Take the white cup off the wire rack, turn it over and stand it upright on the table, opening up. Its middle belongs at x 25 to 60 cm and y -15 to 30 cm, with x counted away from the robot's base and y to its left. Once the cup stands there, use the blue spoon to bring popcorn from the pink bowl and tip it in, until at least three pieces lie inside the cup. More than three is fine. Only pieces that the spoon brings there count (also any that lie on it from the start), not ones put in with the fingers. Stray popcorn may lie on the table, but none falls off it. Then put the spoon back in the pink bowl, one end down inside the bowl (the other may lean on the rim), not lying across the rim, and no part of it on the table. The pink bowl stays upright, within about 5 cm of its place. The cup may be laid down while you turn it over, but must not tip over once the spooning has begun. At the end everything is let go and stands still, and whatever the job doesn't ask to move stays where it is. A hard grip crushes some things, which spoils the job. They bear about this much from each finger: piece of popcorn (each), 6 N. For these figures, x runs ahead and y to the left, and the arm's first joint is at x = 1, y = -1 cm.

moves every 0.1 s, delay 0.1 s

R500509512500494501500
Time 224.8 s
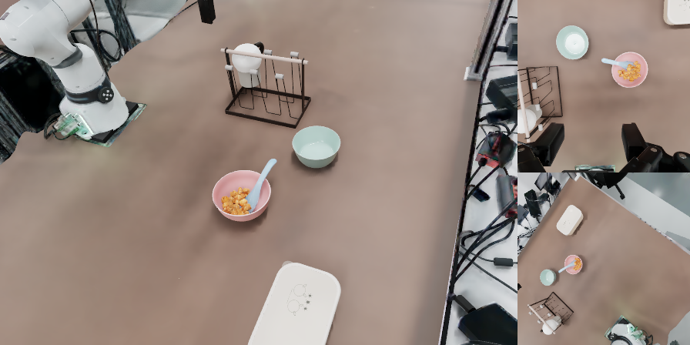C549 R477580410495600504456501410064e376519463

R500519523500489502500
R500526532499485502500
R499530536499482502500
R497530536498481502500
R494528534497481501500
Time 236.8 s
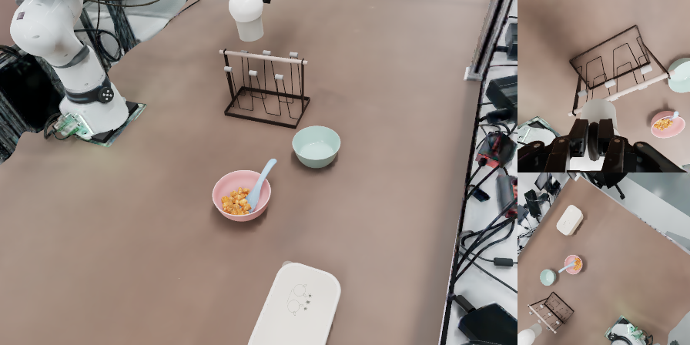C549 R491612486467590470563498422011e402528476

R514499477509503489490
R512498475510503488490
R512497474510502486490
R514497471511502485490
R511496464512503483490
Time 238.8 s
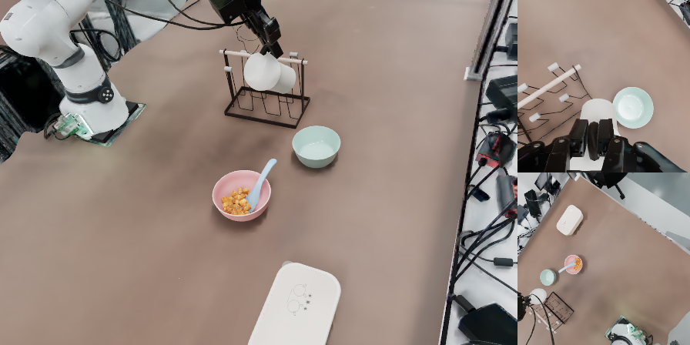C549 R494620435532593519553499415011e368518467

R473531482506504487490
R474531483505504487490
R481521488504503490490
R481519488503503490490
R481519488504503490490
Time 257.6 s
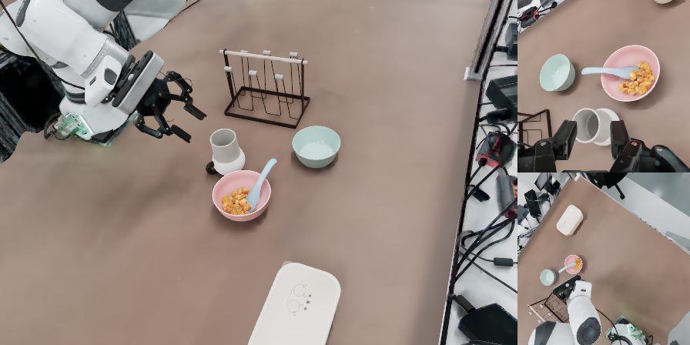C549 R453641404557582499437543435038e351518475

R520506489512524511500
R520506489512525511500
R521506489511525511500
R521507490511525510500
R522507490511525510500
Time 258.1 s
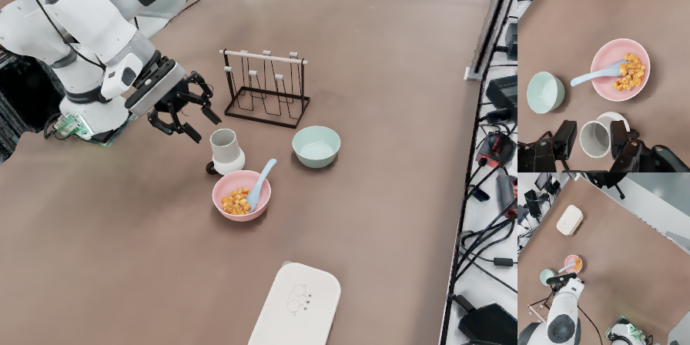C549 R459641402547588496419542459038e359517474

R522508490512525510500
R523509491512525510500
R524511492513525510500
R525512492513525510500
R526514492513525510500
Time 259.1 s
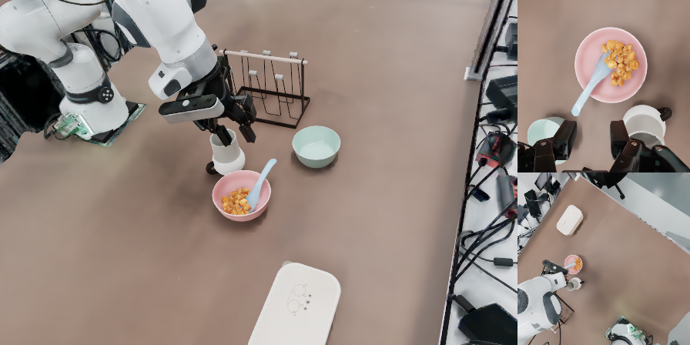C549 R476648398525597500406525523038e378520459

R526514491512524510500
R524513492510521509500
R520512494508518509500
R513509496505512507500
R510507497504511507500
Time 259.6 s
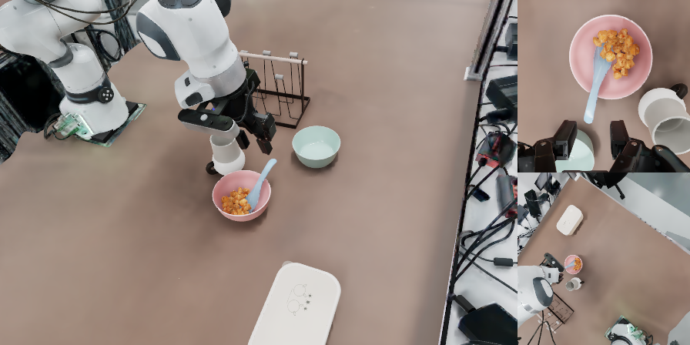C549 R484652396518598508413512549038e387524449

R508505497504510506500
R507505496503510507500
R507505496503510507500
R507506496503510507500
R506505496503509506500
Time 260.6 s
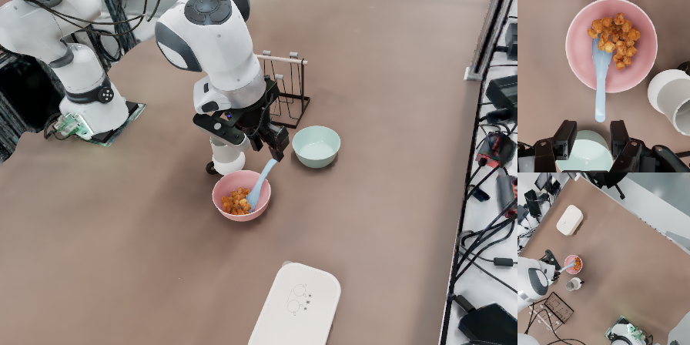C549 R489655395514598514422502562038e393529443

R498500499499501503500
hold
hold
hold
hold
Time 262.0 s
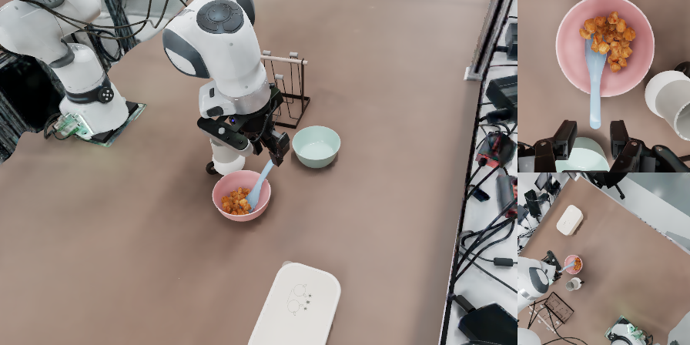C549 R489661396510598515422498563038e395530441

R501515502
R500513501
R500511501
R500511501
R500511501
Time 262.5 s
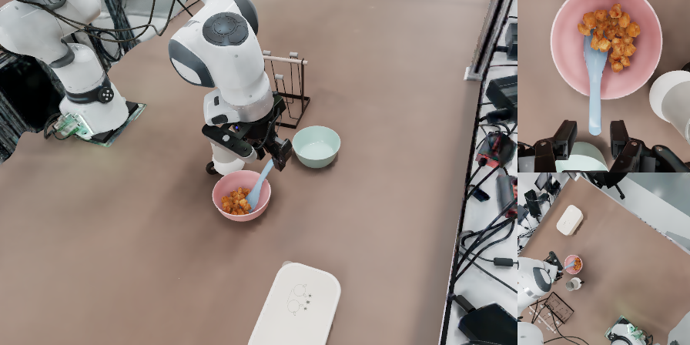C549 R490665397510598515422498563038e397532440

R500512501
R499509501
R499507500
R498504500
R498502499498502499500
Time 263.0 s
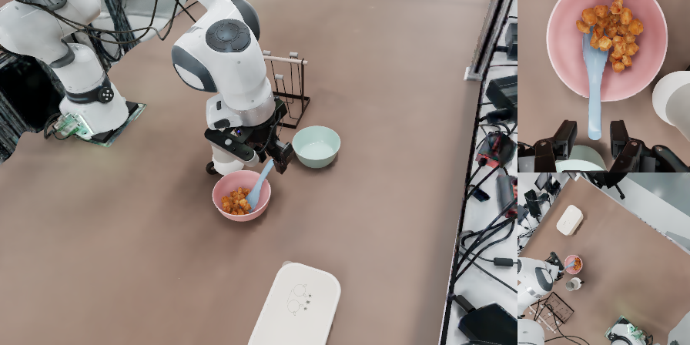C549 R490668397510598515422498562038e399533439

R498501500498501499500
hold
R498501501
R498500501
R498499500
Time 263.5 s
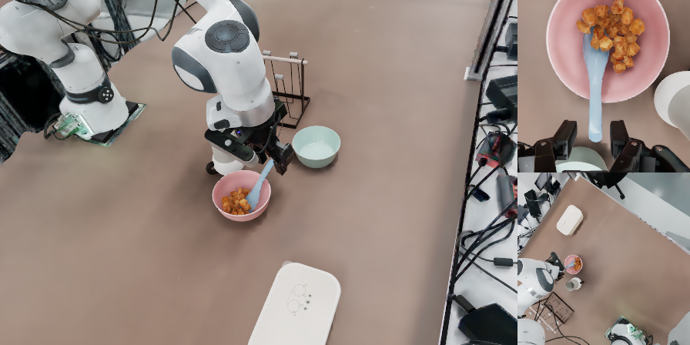C549 R490669397510598514422499563038e399533439

R498497500
R498497500
R498497500
R499498501
hold
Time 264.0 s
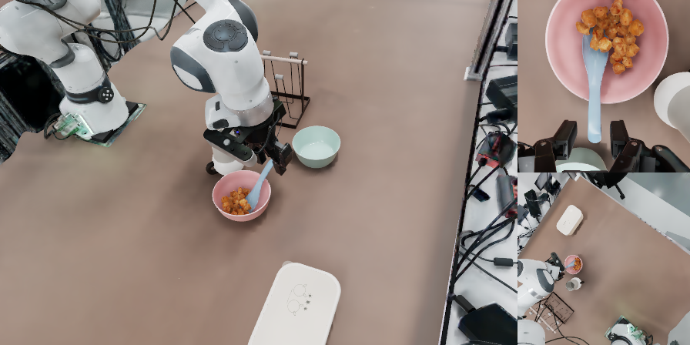C549 R490669397511599513422500563038e398533439

hold
hold
hold
hold
R500500500500500500462
R500500500500500500462
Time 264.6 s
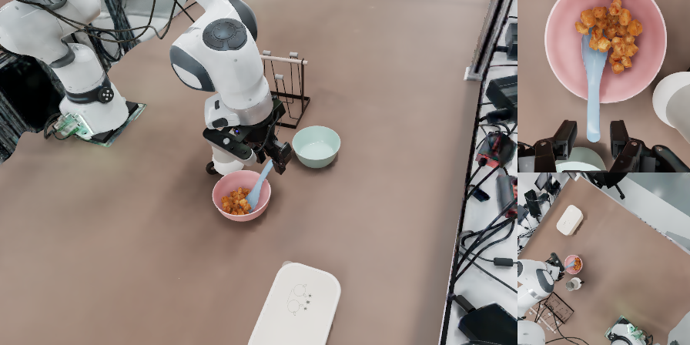C549 R490669397511599513422500563036e398533440

R500500500500500500464
R500500500500500500471
R500500500500500500478
R500500500500500500484
R500500500500500500484
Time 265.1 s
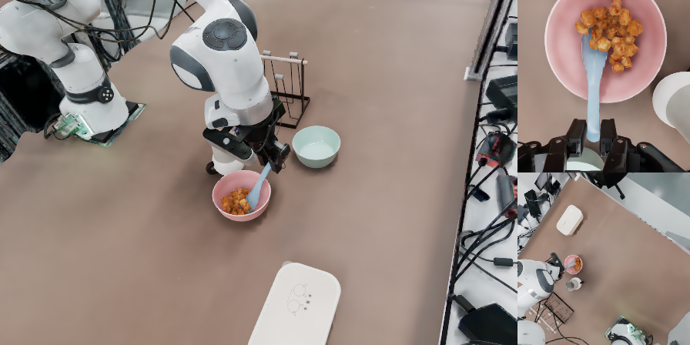C549 R490669397511599513422500563016e398533440

R500500500500500500484
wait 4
R500498499498500502490
R499495499495500504490
R500492499493500505490
R501490501493500506490
R501487501493501506490
R499485501494501506490
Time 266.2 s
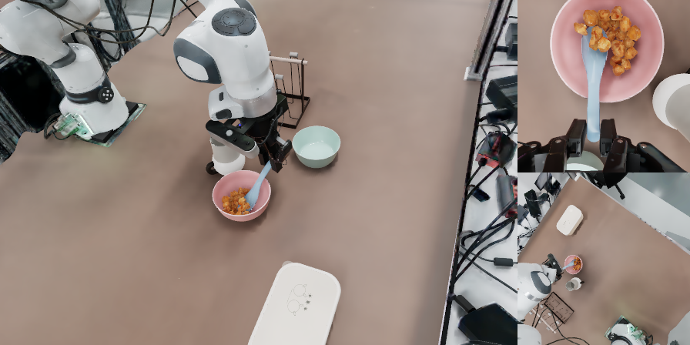C549 R490667397506600506422501563016e399532442

R498482500495500506490
R498479499496500506490
R498475498497500505490
R499473497497500505490
R500479497498500504490
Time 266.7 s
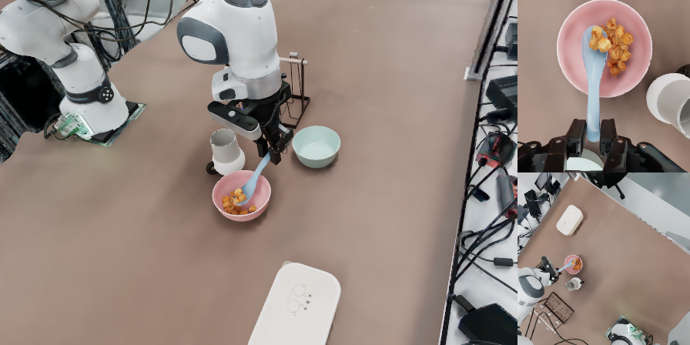C549 R490661398501600499423502563016e398530446

R500487498
R500494498
R500499498
R500500498
hold
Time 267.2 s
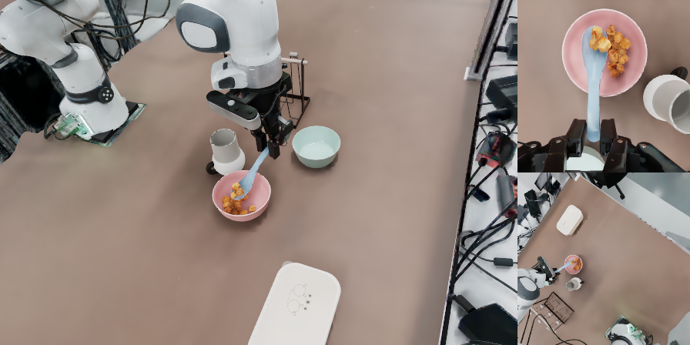C549 R489657397499600497423502563016e397529448

R502500499
R503500499
R503501499
R503502499
R502503499
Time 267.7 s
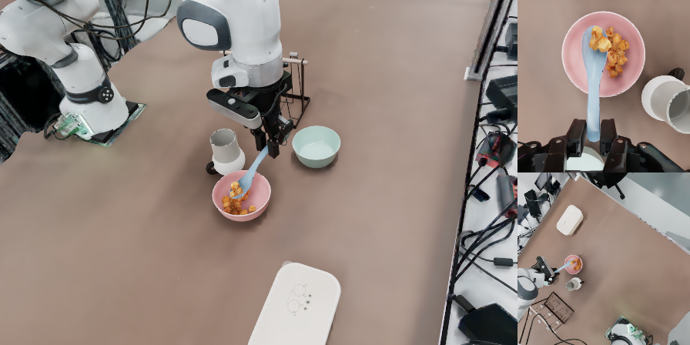C549 R489656397498600497423500563016e397529448

R501503499
hold
hold
hold
hold
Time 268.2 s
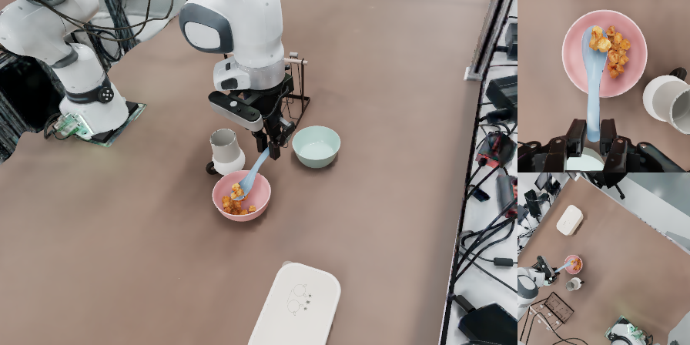C549 R490657397498600498423500563016e398529447

hold
R500485508500503499490
R501472516500505499490
R500460524500508499490
R499453531501510499490
R496456539502512499490
R495463545503513498490
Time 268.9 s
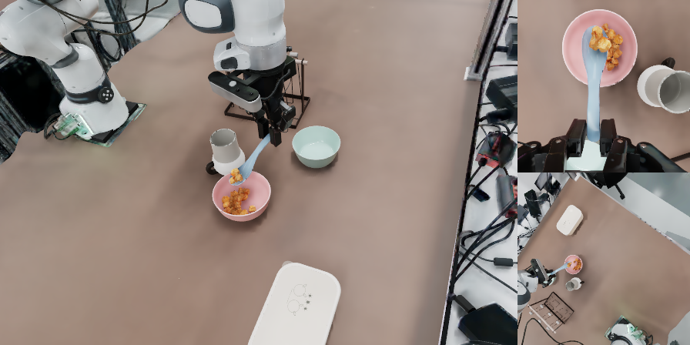C549 R491648401497600496427501568016e395527451

R493477552504514497490
R490488553504514497490
R488495550504513497490
R487498543504512497490
R489499536503510496490
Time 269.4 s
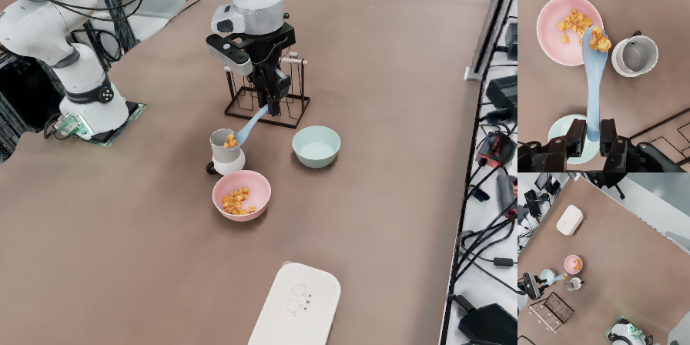C549 R491641416498600498438500579016e389523458

R491500529503508496490
R493500525502507495490
R494500522502506496490
R495500520502506496490
R496499519502505496490
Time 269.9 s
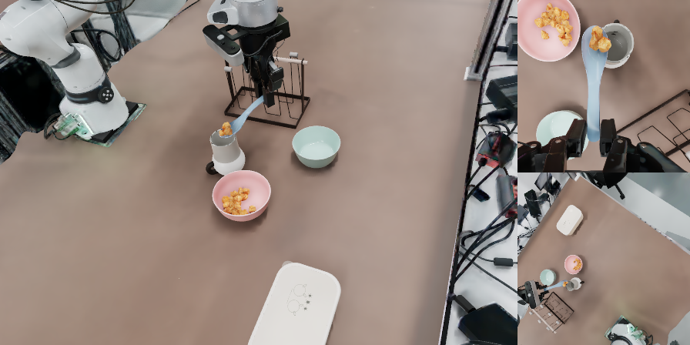C549 R489641423499600499444500583016e386522461

R497499519502505495490
R497499519502505495490
R496499516502504496490
R496499513502503496490
R497499510502502496490
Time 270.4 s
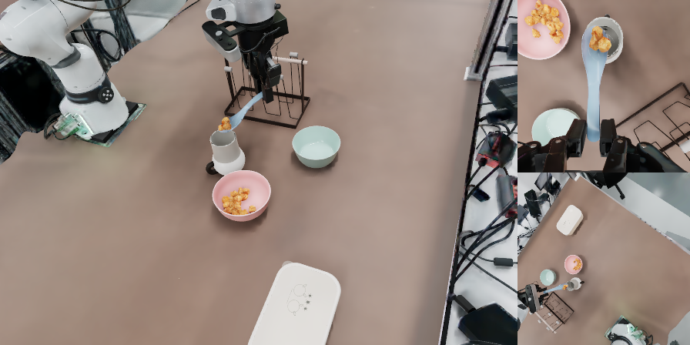C549 R489641427500600500447500585016e385521462

R498500509502502496490
R498500508502502497490
R498500508502502497490
R497499507501501497490
R497499505
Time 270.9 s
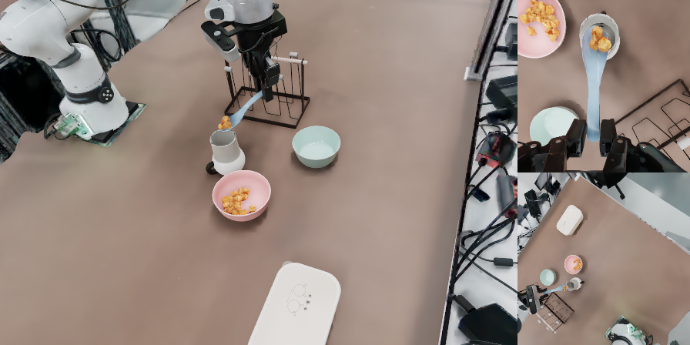C549 R488641428502600501449500586016e384521463

R498499502
hold
hold
R501500498
R501501499
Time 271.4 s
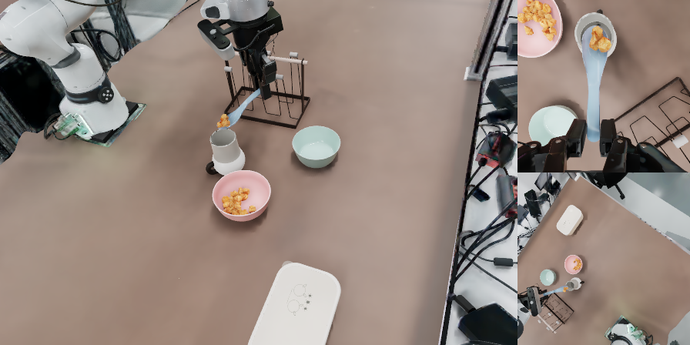C549 R487640430504600501449501586016e382520464

hold
hold
hold
hold
hold
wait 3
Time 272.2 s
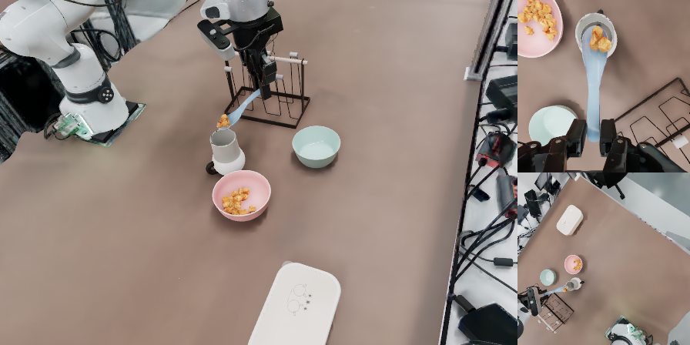C549 R487641430503600501449501586016e382520464

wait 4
R502500499
R502499499
R502499499
R500499497503500495490
R498499494506500490490
R492498491508500486490
R485497490508500485490
R478492491508500483490
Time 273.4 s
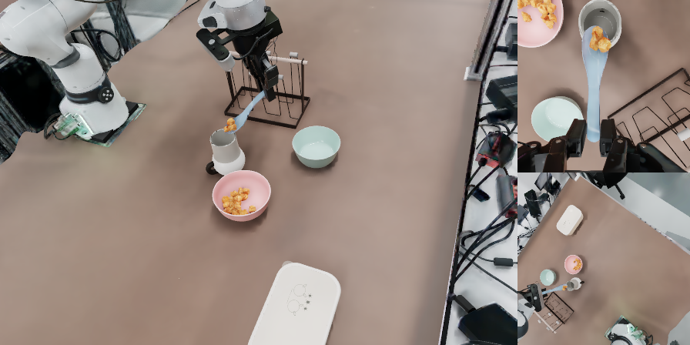C549 R490641428513599509449499586016e381520463

R476488494508500482490
R474485496508500482490
R473484497508500482490
R474484498508500482490
R474486499508500482490
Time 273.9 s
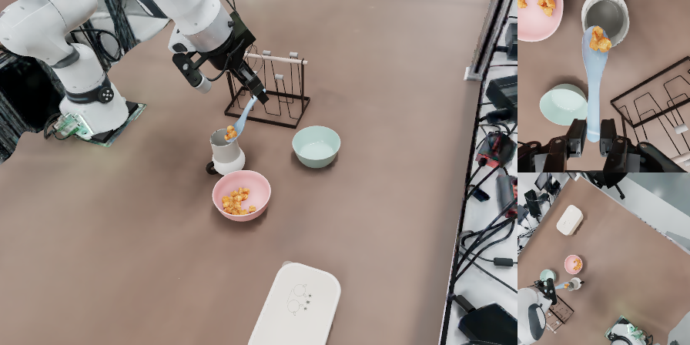C549 R486637423536591522449499586016e373518465

R475487500508500483490
R475489502509500485490
R476490505510499485490
R477490506510498485490
R478490506510498485490
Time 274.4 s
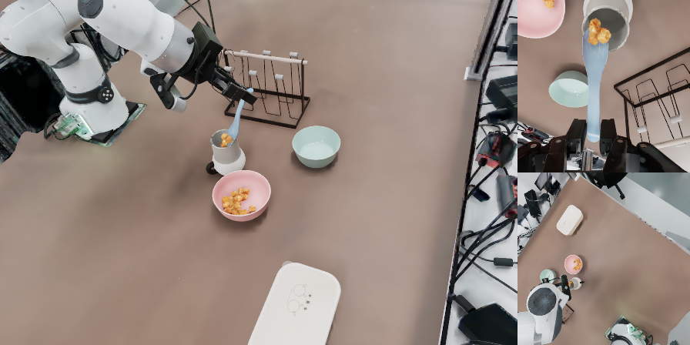C549 R480634419555578530451502587016e366518466

R478489505510498485490
R478488505511499484490
R478488504511499483490
R478488503511499482490
R478489502512498482490
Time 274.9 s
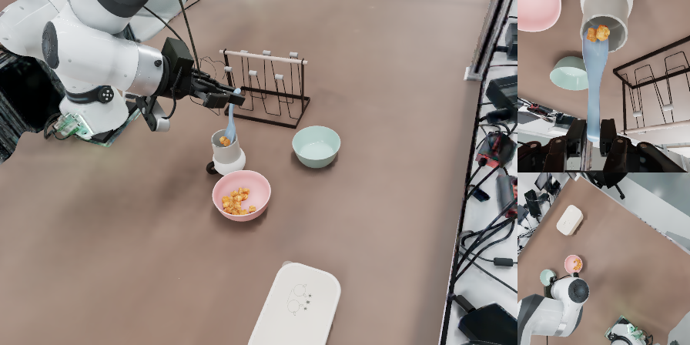C549 R474631416569562538451502587016e364518464

R479491502512498483490
R481495501511498485490
R484498502510499487490
R490500505507499491490
R492500506507499493490
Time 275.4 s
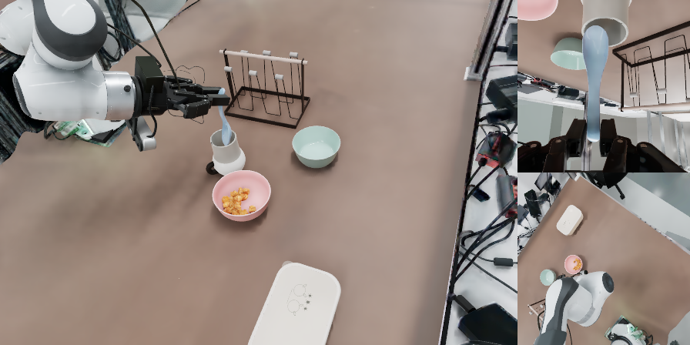C549 R467628413579543544451503587016e364518460

R492498506507498493490
R491497505507498492490
R489496503508499492490
R490497502508499492490
R493497503506498494490
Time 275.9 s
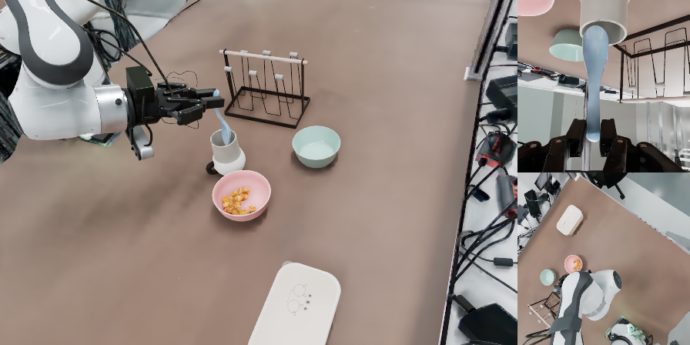C549 R464628413583532546451503587016e367519456

R496498504505498497490
R499498505504498499490
R500496506504498499490
R500496507503498499490
R499496507503498499490
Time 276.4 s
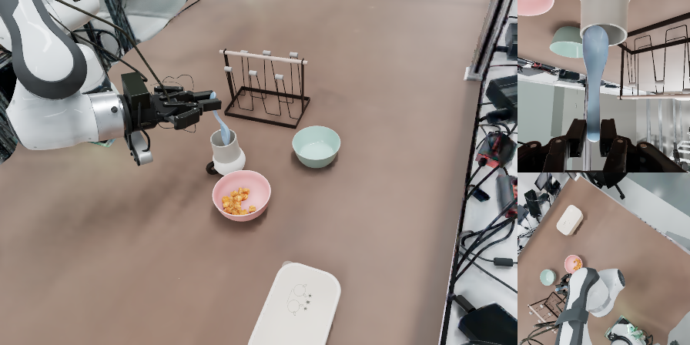C549 R464628412584529546451503587016e369519453

R499498506503499500490
R499499504
R499500503
R499500503
R499500502
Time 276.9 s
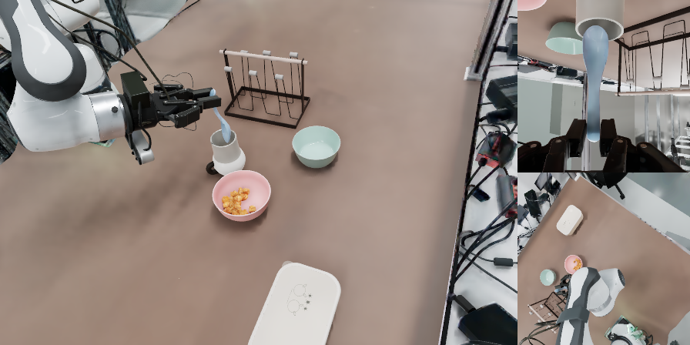C549 R463628413584527548450502587016e369520453

R499500502
R499500502
hold
hold
hold
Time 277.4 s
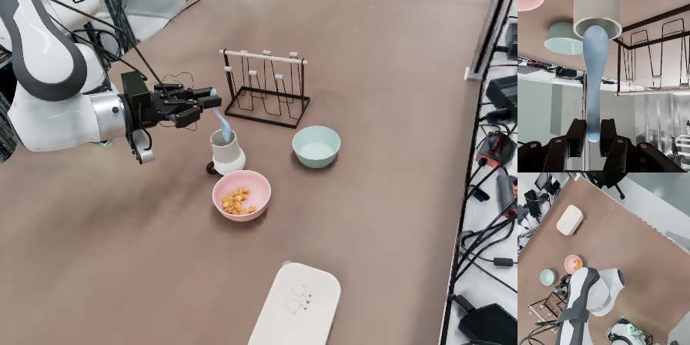C549 R464628413583527548450500587016e369519453

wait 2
R503487502498499503490
R507474504496500506490
R514467496493500510490
R520464488491501512490
R525471476490501513490
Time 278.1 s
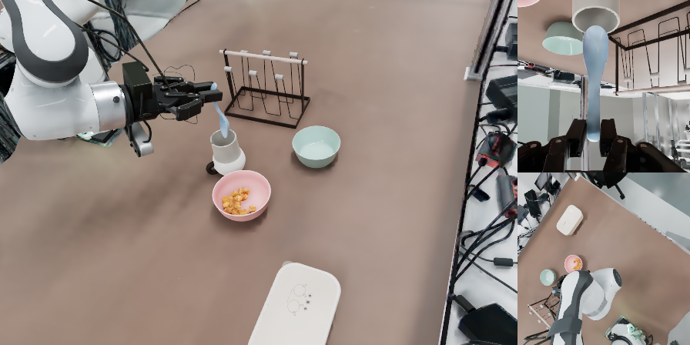C549 R465623414581533548449499586016e366519457

R528480467490501514490
R524492470492501512490
R526503467491500514490
R529512464490500516490
R525514470492500513490
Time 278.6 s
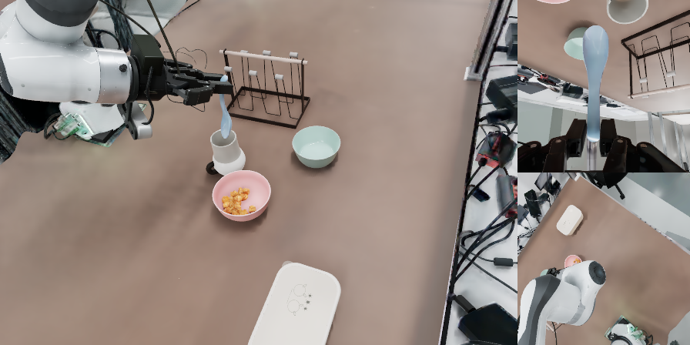C549 R473615405575550543450501586016e363518461

R526519475492500515490
R525524478490500517490
R525528481488500520490
R526529485487500522490
R526530487487500522490
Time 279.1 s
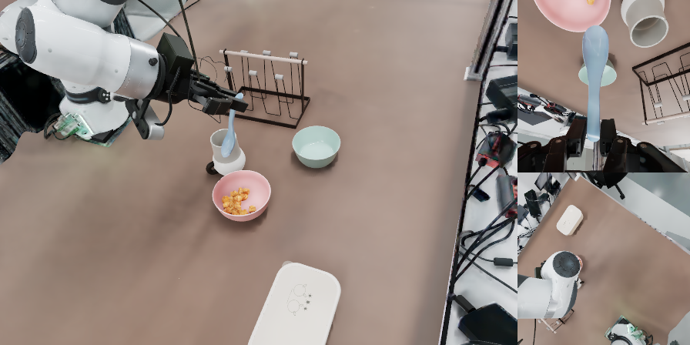C549 R479621397562570536450500586016e371519458

R526530488487500522490
R525532488487500522490
R525533488487500521490
R524539489487500520490
R522542491489500518490
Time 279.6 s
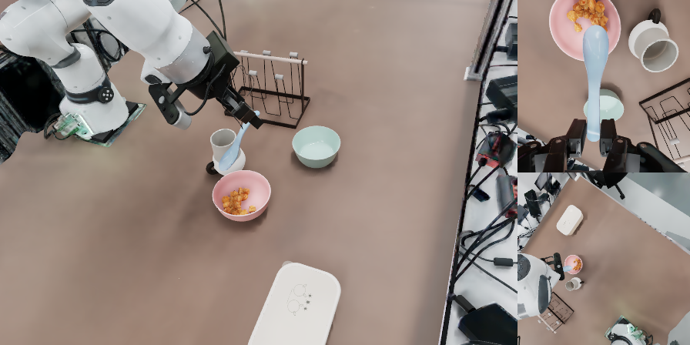C549 R485631395538589523449500586016e379521456

R519537493492499514490
R516534494494499510490
R514530495495499507490
R512526496496500505490
R511523498496500504490
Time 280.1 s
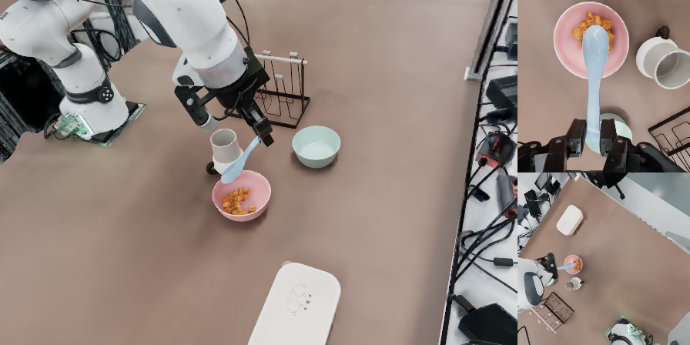C549 R488642393523596514449500586016e389524453

R510519499497499503490
R510517500497499503490
R509515500498499503490
R509515499498499502490
R509515499498499502490
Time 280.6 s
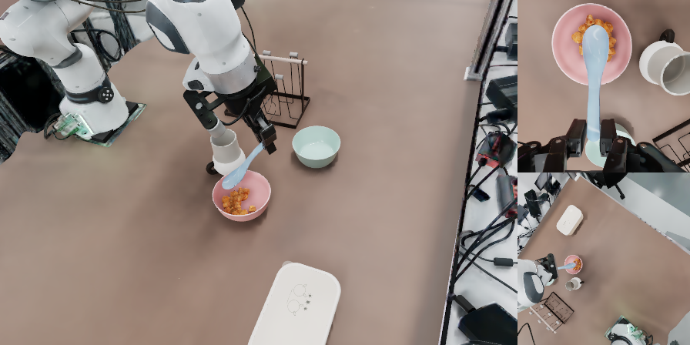C549 R489647393518598511450500586016e393525452

R509514499
R509511500
R508509500
R508507500
R507506500
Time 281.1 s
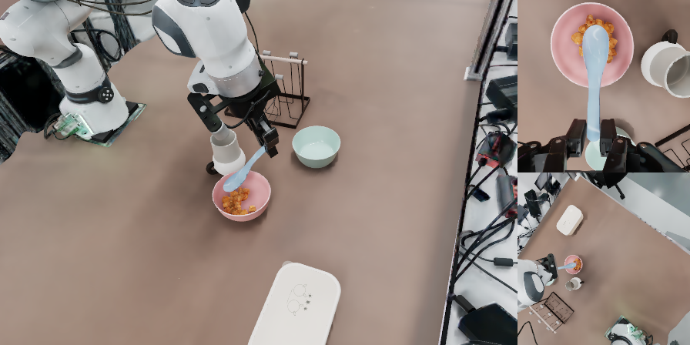C549 R490650393517598510450500586016e394526452

R507505500
R507505500
R507505500
R505504500
R503503500
hold
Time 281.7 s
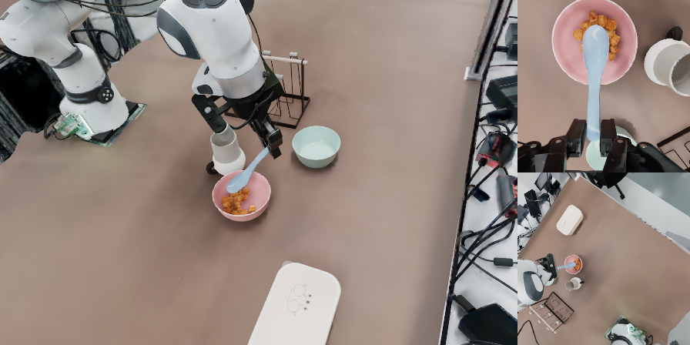C549 R491651393517598509449500586016e396527451

hold
R499498499
R498498499
R498499500
R498499500
R498499501
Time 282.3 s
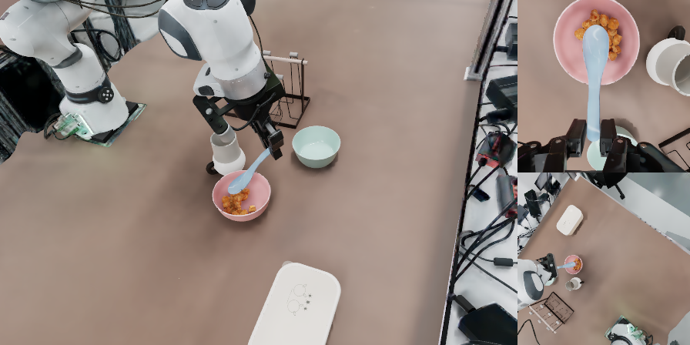C549 R492651393517598509449501586016e396527451

R499499501
R499499502
R499499502
R499499501
R498499501
R498499501
R498499501
R498499501
R498499501
R499508501499499502490
R499516502499499503490
R500525502498499504490
R502532502498499505490
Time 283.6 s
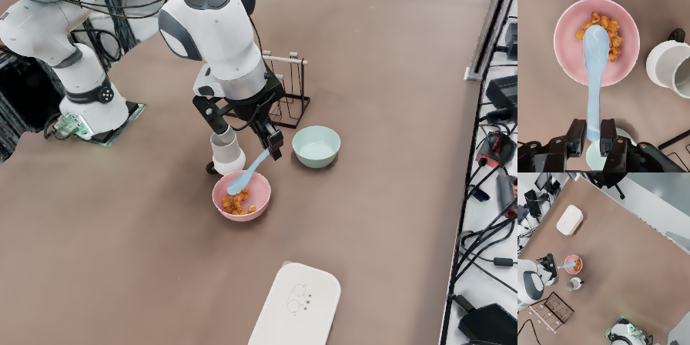C549 R491652393516598509448501585016e397528451

R504534501497500505490
R507533500497500504490
R508529498497501503490
R509524497497501503490
R509520496497501502490
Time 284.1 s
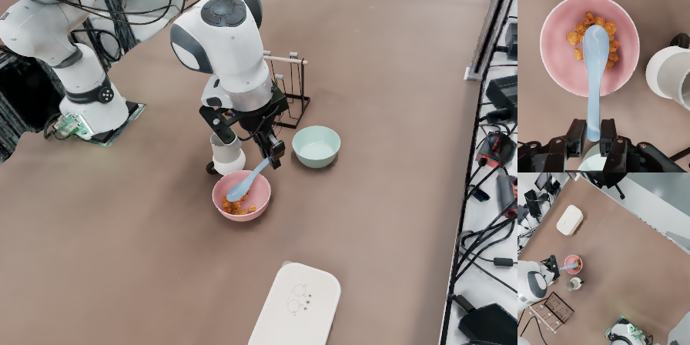C549 R490662395510599508446499584016e401530450

R510517496497501502490
R510515495497502502490
R510515495497502502490
R509512495497502502490
R508510495
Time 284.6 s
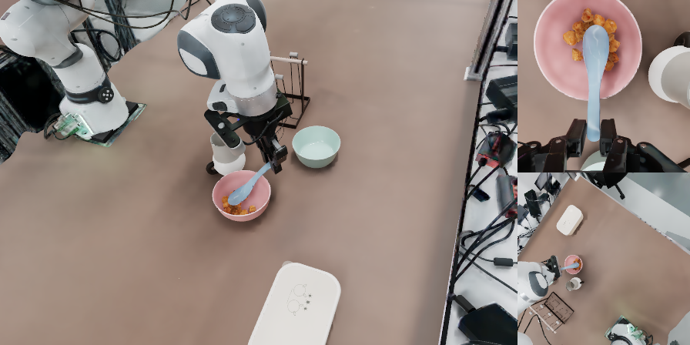C549 R491666395507600506446499584016e404532449

R508508494498501501520
R507508494498501500520
R506507494498501500520
R506507494498501500514
R506506495499501500507
